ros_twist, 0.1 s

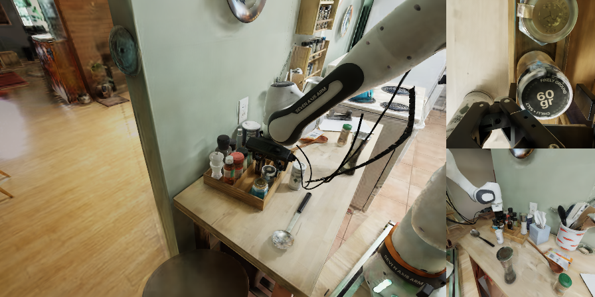R 450 46 80, 1 0 -100, 94 35 1, 67. Camera 37 566 629, 66 -49 -57, -59 -81 0

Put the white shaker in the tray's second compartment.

twist: {linear: {x: -0.021, y: -0.027, z: 0.120}, angular: {x: 0.00, y: 0.00, z: 0.00}}
gripper: {position: 0.074}
